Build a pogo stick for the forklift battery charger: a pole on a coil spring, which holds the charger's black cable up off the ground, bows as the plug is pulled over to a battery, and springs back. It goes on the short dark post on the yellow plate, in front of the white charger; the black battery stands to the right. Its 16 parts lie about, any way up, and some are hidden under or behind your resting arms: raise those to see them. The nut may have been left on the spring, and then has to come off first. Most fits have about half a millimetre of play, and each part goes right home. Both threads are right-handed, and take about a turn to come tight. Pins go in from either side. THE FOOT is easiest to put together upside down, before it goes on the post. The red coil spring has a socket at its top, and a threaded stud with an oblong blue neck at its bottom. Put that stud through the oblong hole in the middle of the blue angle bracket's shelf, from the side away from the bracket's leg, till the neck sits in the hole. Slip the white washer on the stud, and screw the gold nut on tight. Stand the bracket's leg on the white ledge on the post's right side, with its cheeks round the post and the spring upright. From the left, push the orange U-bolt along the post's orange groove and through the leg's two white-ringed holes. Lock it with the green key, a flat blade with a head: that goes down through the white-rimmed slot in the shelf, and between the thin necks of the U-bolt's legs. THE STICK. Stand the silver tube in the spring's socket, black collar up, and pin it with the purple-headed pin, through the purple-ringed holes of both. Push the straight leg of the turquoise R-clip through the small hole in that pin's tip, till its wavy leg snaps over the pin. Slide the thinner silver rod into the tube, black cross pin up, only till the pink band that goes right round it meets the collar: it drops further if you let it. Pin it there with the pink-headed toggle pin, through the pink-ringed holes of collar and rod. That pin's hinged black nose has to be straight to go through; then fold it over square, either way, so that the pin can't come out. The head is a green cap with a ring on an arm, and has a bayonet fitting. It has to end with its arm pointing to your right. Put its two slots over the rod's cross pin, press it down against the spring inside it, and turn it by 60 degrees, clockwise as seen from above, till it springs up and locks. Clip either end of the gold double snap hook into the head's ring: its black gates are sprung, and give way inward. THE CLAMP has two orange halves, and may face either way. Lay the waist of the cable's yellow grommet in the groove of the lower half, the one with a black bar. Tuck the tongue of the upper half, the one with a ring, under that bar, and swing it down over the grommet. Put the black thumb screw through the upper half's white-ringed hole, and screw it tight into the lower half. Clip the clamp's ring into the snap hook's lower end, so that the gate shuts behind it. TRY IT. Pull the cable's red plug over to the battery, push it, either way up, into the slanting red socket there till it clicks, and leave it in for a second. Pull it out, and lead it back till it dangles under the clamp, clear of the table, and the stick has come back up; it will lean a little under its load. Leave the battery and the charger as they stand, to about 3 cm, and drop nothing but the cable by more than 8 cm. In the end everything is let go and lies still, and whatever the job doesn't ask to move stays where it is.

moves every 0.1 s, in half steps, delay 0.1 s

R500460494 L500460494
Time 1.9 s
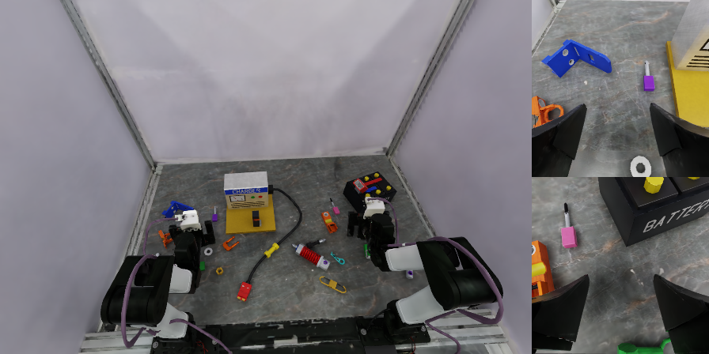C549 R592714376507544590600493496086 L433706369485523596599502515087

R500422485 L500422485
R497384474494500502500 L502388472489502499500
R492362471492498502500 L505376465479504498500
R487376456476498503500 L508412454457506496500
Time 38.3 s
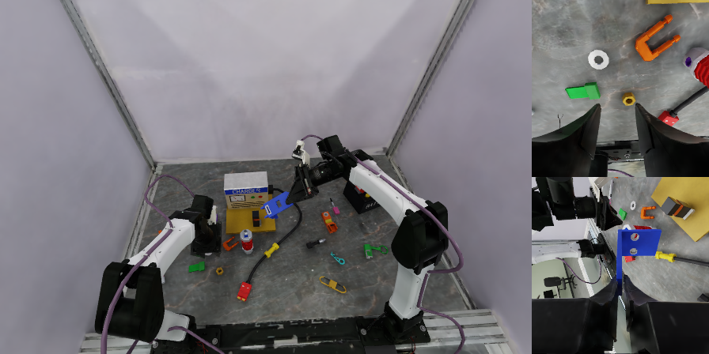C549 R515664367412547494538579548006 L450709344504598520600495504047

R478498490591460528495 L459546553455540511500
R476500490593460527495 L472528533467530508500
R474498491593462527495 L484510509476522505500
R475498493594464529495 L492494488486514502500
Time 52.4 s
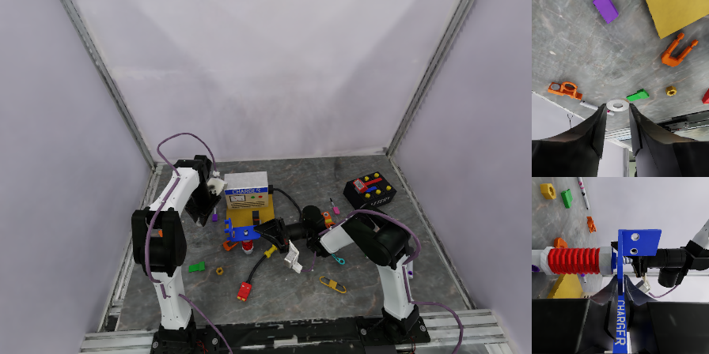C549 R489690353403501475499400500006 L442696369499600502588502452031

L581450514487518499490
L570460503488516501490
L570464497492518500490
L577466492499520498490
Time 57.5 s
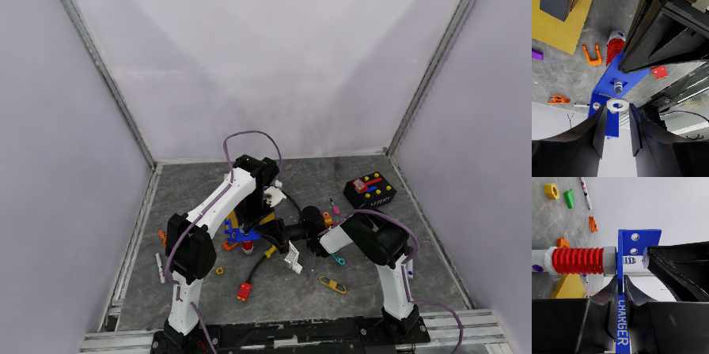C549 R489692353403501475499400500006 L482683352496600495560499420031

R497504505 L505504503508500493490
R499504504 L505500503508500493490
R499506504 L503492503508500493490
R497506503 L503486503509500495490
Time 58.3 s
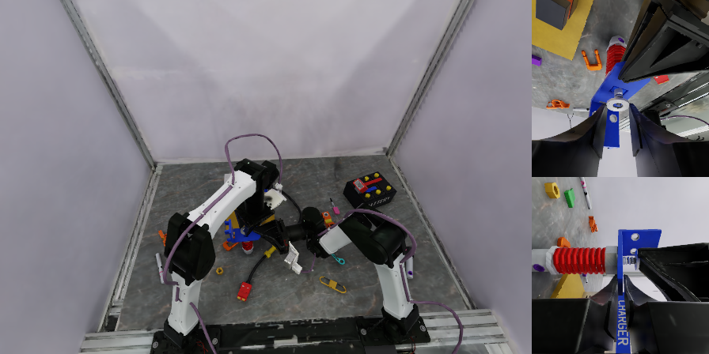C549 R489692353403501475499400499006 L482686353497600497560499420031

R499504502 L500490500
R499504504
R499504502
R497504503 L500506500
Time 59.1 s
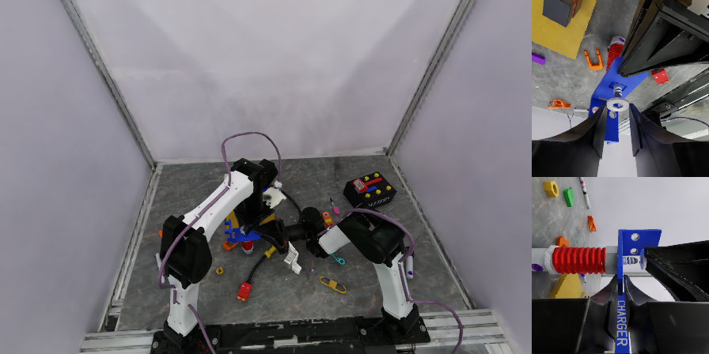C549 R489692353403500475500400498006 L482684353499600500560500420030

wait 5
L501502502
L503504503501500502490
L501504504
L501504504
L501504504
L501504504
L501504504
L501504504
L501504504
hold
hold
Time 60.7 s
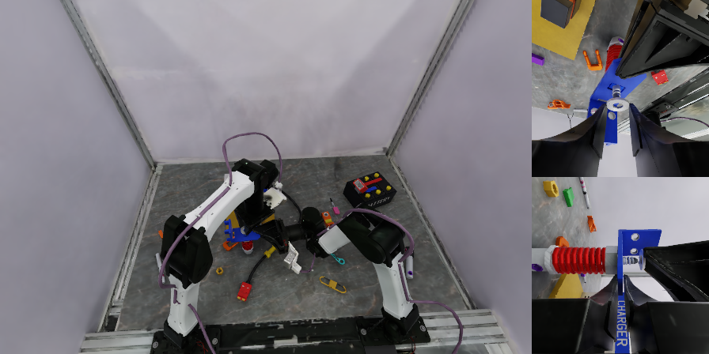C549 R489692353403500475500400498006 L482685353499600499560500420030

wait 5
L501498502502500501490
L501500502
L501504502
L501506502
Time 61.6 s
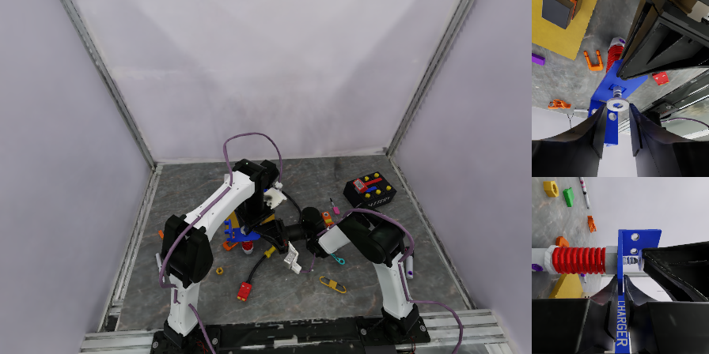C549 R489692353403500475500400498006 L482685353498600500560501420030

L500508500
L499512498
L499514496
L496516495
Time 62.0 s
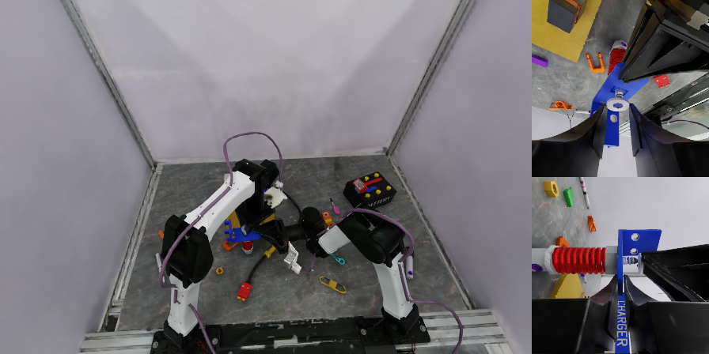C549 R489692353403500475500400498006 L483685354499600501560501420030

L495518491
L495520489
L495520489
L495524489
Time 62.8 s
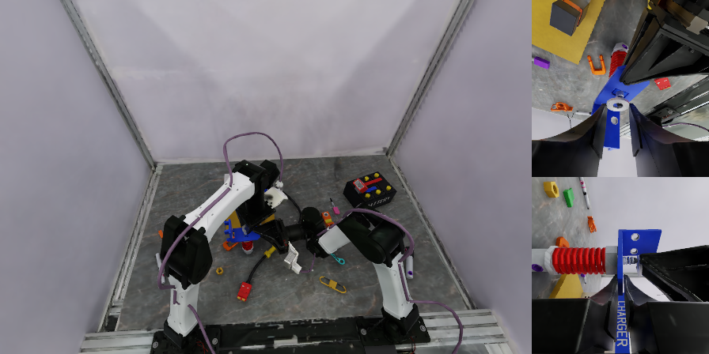C549 R489692353403500475500400498006 L483686354500600503560503420030

L495540491492500502490
L495540491490500503490
L495540491490500503490
L493540492491500505490
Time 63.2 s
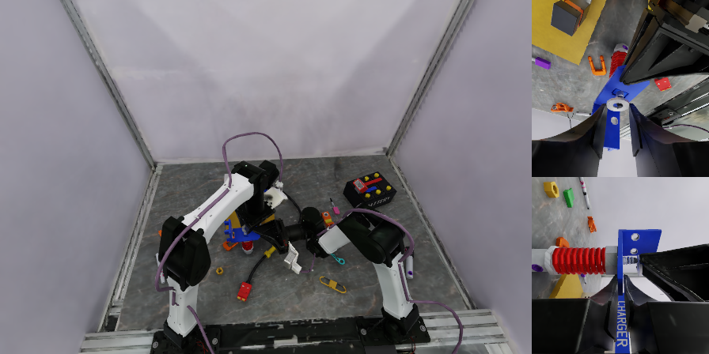C549 R489692353403500475500400498006 L483686354500600505560503420030

L493540492491500505490
L493540492491498505490
L493540492490500503490
L495540491490500503490
L495540491490500503490
L493540492491500505490
L493540492491500505490
L493540492491500505490
L500500500500500500490
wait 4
L497500497496500501490
L496500495494500502490
L493500492491500505490
L490500488489500505490
L490498488491500505490
L490498488493500504490
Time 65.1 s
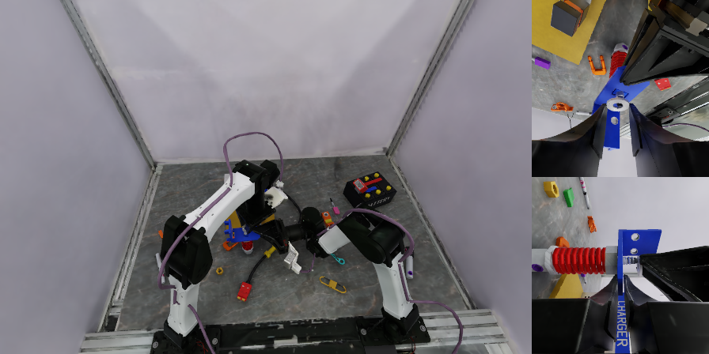C549 R489692353403500475500400498006 L483686354499600503560503420030

L490498488492500502490
L493498490494500502490
L493498492
L494498493
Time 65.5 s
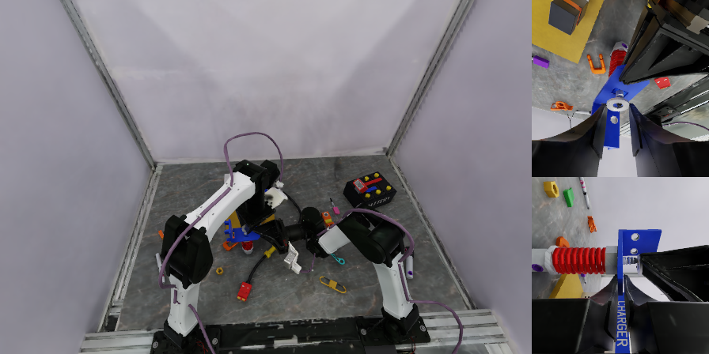C549 R489692353403500475500400498006 L483686354499600502560502420030

L495500497
hold
hold
hold
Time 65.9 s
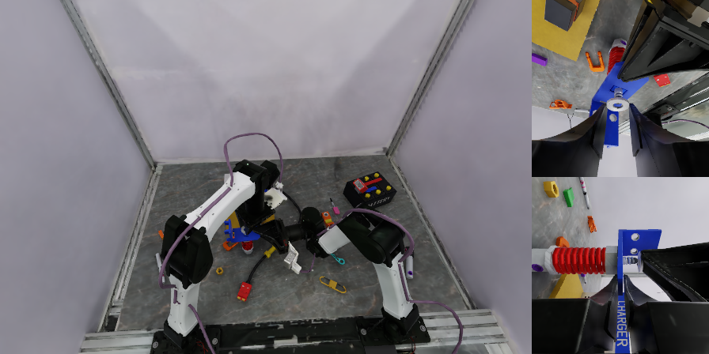C549 R489692353403500475500400498006 L483685353498600501560502420030

hold
L499502498
L499504498
L499506498498500501490
L497508497
L497512497497500503490
L497512497
L497516497495500504490
L497516497495500504490
L496516495495500504490
L497514497
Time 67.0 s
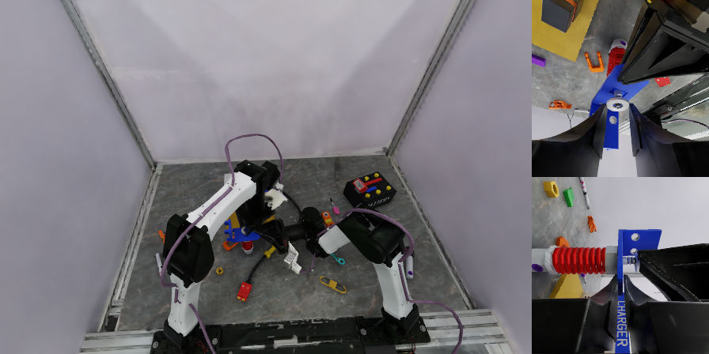C549 R489692353403500475500400498006 L483687353497600499560501420030

L497516497495500504490
L497520497493500504490
L497522497493500504490
L499522496493500504490
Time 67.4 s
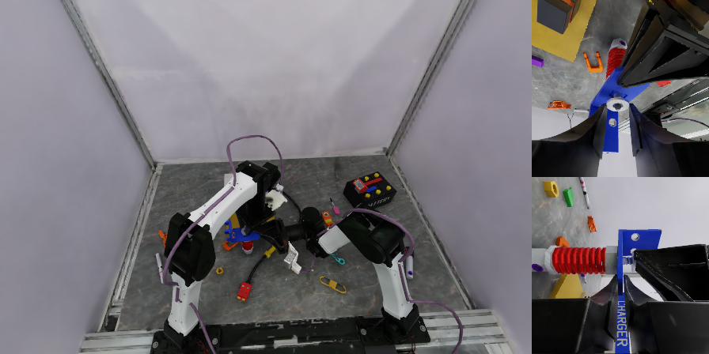C549 R489692353403500475500400498006 L483688353496600498560501420030

L499516498
L499512498
L499508498
L499504498
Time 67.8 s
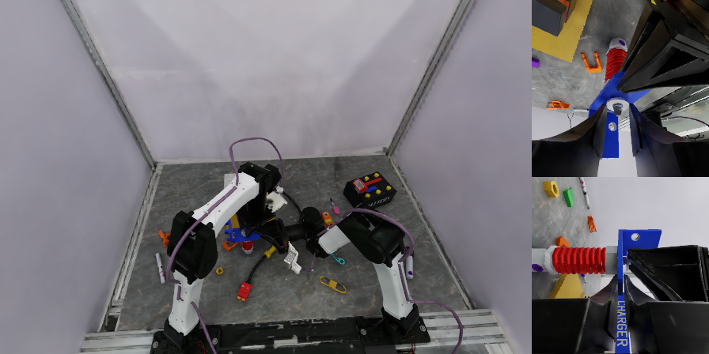C549 R489692353403500475500400498006 L482690353494600495560500420030

L500504500
L499504498
L499504498
L499504498
L499504498
L499504498
L499504498
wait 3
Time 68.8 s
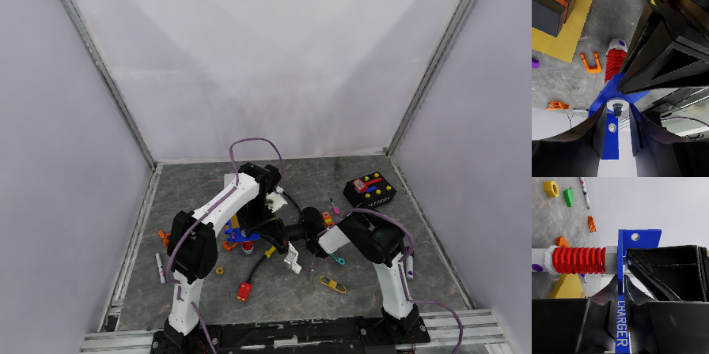C549 R489692353403500475500400498006 L482690353494600495560499420030

hold
L499500498500500500514
L499500498500500500509
L499500498500500500508
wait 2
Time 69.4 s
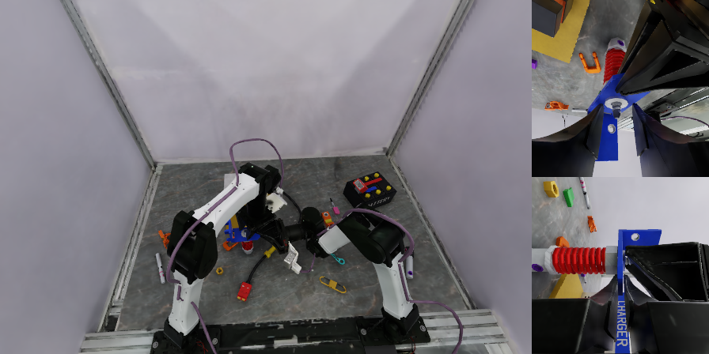C549 R489692353403500475500400498006 L482691352494600494560499420039

hold
L495456504504498499500
L490414509506496498500
L473402529513486494500
L451408541518478491500
L442446531511476495500
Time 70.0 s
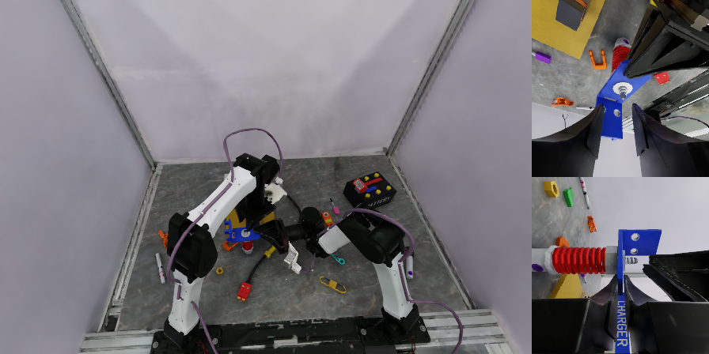C549 R489692353403500475500400498006 L482681356498600500562502422039

L434456530511470495500
L437446535520466490500
L458450527521472492500
L454452522519466493500
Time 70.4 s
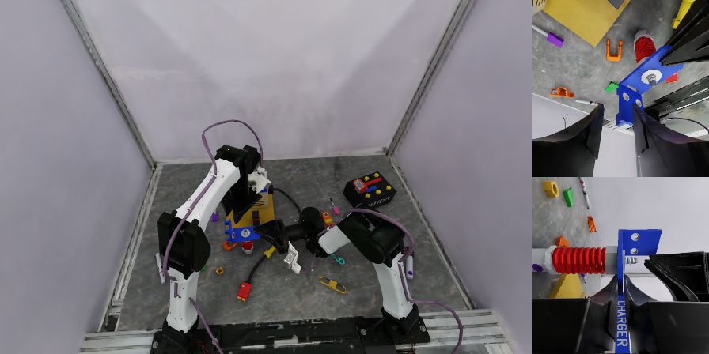C549 R489692353403500475500400498006 L471679361498600501573502432039

L449456519515460494500
L441468511508454498500
L426476505501448502500
L417488495495448510500
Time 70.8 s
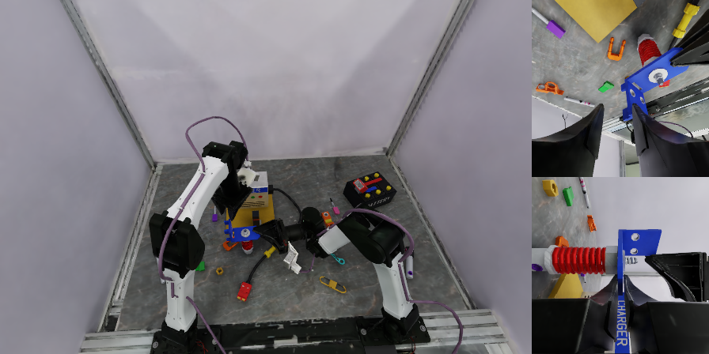C549 R488692353403500476500400498006 L468678363505600501584496446039

L409500487490450517500
R505500496 L402520470488448524500
R505500496 L395538453487446527500
R506500500 L395554445494444529500
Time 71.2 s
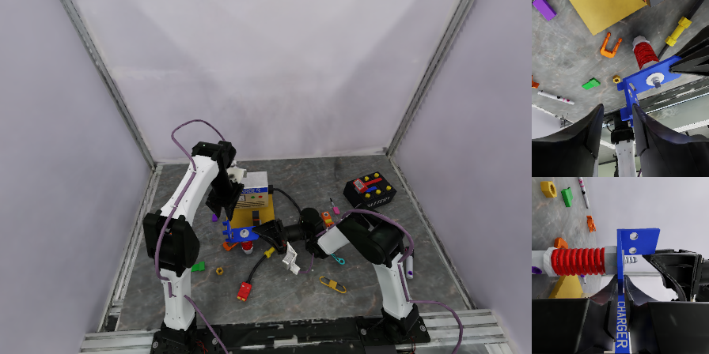C549 R487692353403500476501400498007 L465679361512599497594488468040

R510504505 L398564442496446530500
R515506510 L406554456495462535500
R519508515 L410558455494462537500
R521510521495506497493 L408568449492462538500
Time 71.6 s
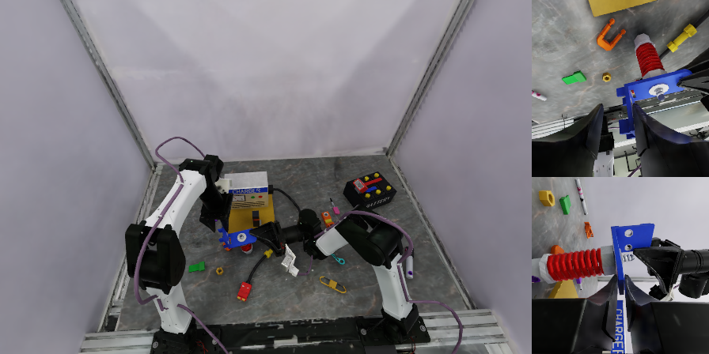C549 R486691350404499473502400496008 L461686354517599500598483492040

R523510521495506497493 L408566448488466539500
R523510522495506497492 L408568441488464539500
R525510528494508495492 L408574435487462541500
R525510528494508495492 L411572436485468542500
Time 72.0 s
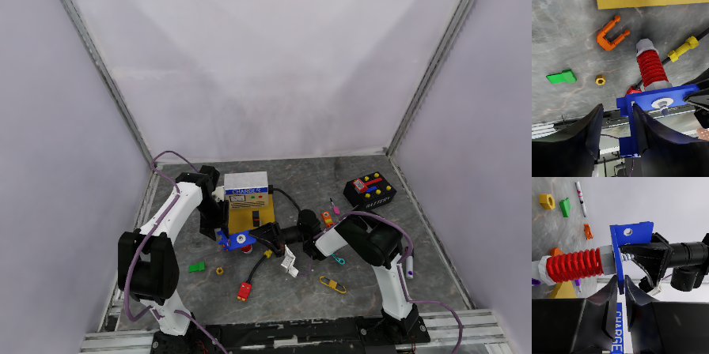C549 R485691349404499471503400495009 L461692349519598504598480509041

R525512530493508496492 L415580429481462543500
R527512536490510495492 L419598421473460545500
R527512536490512495492 L418596426472468546500
R528514538490512495491 L419594430465478545500
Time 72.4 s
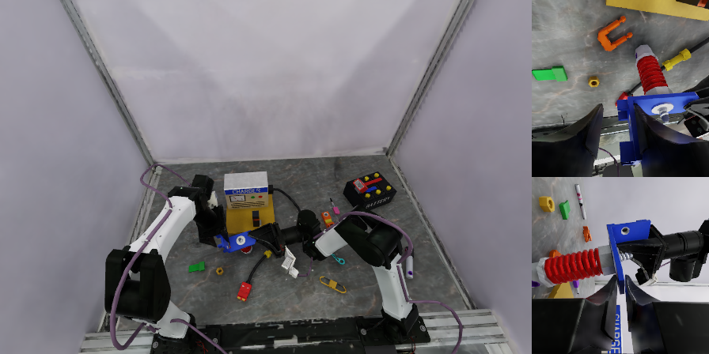C549 R485691348405499470503400493009 L461694347522597515594475525041

R528514538490512495491 L424604424459476547500
R528514538490512495491 L424602424458480548500
R526516534490510493491 L423602422458484548500
R523516531488510493490 L421598421454490549500
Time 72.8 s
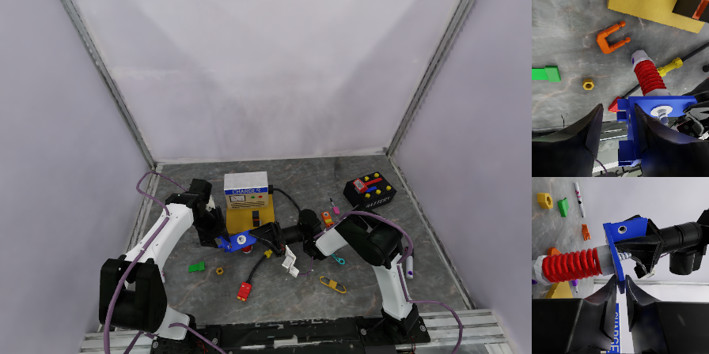C549 R486690349404499471504400492010 L462695347523595520590472532041

R523518529488510493490 L418598418452492549500
R522518527488508493490 L417596416452494549500
R522518527488508493490 L417596416452494549500
R522518525488508493490 L417596414450494550500
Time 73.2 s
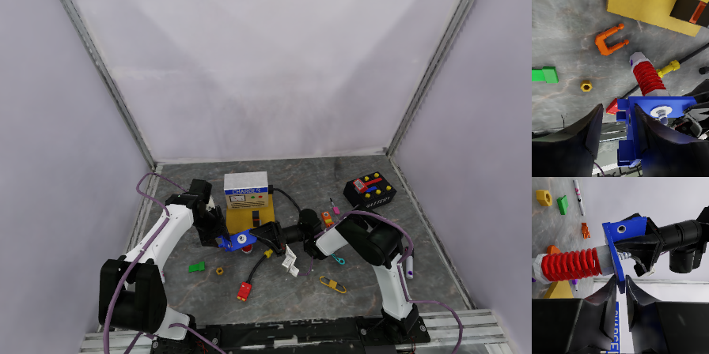C549 R486690349404498471504400492011 L462695348523595521590471534041

R522518525488508493490 L417596414450494552500
R520518525488508493490 L417596414450494552500
R522518525488508493490 L417596414450494552500
R522518525488508493490 L417596414450494552500
R520518525488508493490 L417596414450496552500
R520518525488508493490 L417596414450496552500
R522518525488508493490 L500500500500500500500
R522518525488508493490
R520518525488508493490 L494500500
R519518522488506493490 L488508493492498507500
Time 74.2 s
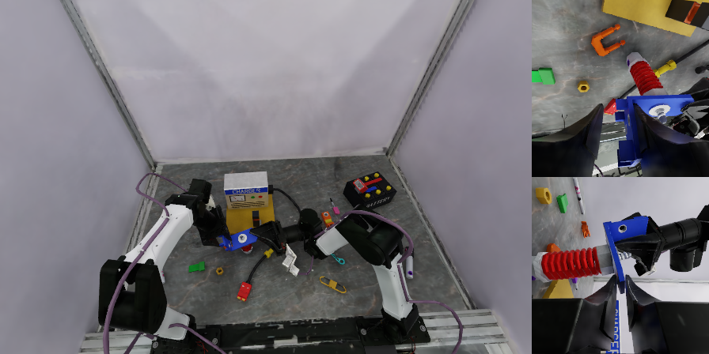C549 R486690350404498472504400492010 L463694348525594522589468533040

R518516520488506493491 L485510492492498509500
R516516518490506493491 L483510492490498509500
R516516518490506495491 L479512492491498513500
R516514518490506495492 L477514492491498513500
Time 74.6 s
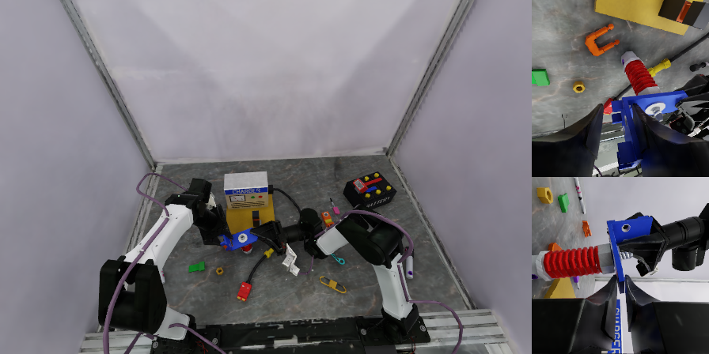C549 R486691350404499472503400493009 L464694349528593522588465533040

R516514518492506494492 L475514493492498515500
R516512518492506494492 L474514491492498515500
R516514518492506494492 L476512495487498518504
R515512516493506496492 L479508498483500521500
R515512516493504496492 L479504500481502526500
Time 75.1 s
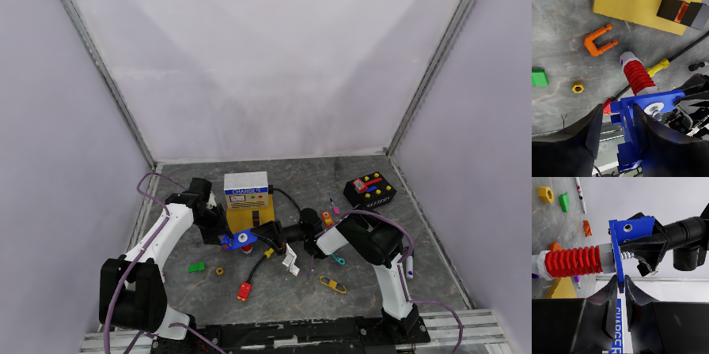C549 R487691351404499473502400494008 L465693349528593521588466533043

R513508511493502496493 L479500498479504529500
R512508505495500497493 L477498494479504529500
R509506502 L477498492477504529500
R505504496 L475496493478504531507
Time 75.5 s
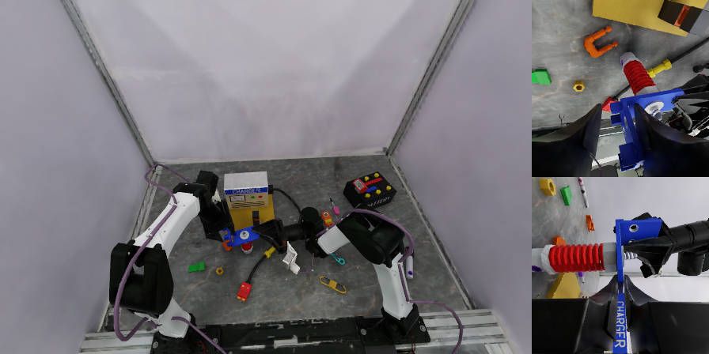C549 R488692353403500476501400496007 L466693352523596514591473532045

R502502493 L474496497478504533507
R502500491 L475490501480504531507
R499498488 L480484504483506528500
R499498490 L481474507490504522500
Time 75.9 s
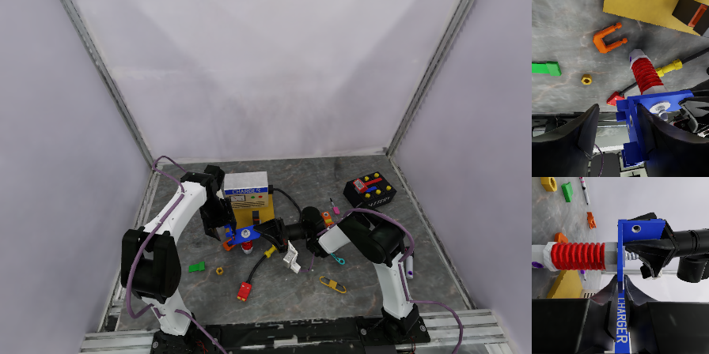C549 R489692354403500477500400498006 L465692352514599503593486533052

R497498490 L484464511496504516500
R497498490 L489454513501502510500
R497500490 L492446517504502505500
R497500490 L495446518506502505500
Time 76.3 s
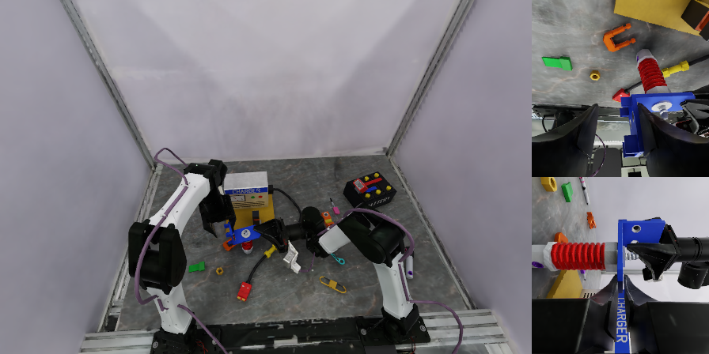C549 R489692354403500477500400498006 L463689354507600499594494533053

R497500490 L495446518506502505500
R497500490 L493444519510502505500
R498500492 L492440521514502504500
R498500492 L490436522518502505500
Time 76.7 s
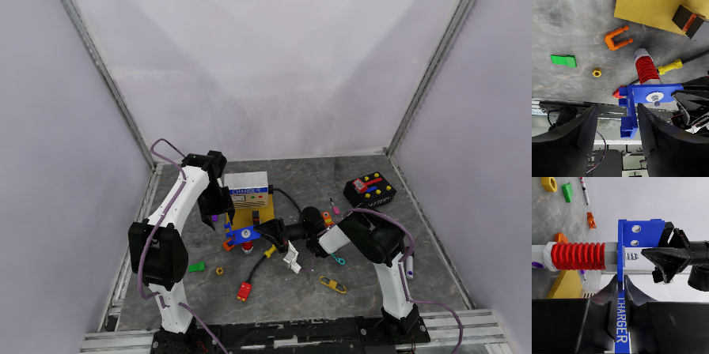C549 R489692354403500477500400498006 L462682357505600502595495532053

R498500492 L490434524521500507500
R498500492 L490450517516500506500
R498500494 L493466512512500505500
R498500494 L496480507507500502500
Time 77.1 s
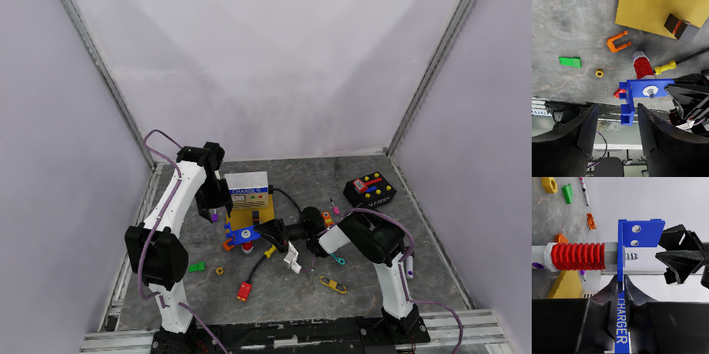C549 R489692354403500476500400497006 L461675359503600508595495532053

L498484507507500502500
L501482510506502500500
L501484512508502500500
L501486510508502500500
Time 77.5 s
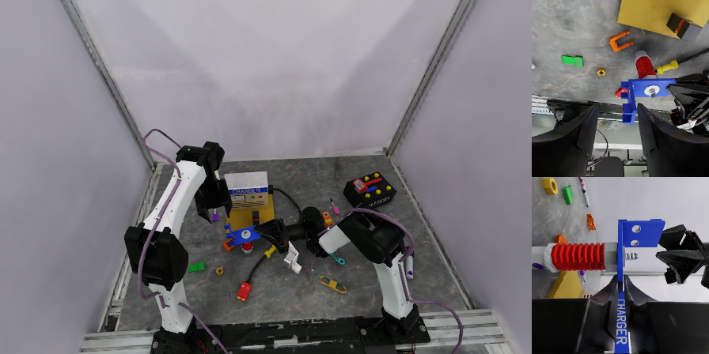C549 R489692354403500476501400497006 L460674358502600508595496532053

L502494506
L501496504
L501496504
L501496504
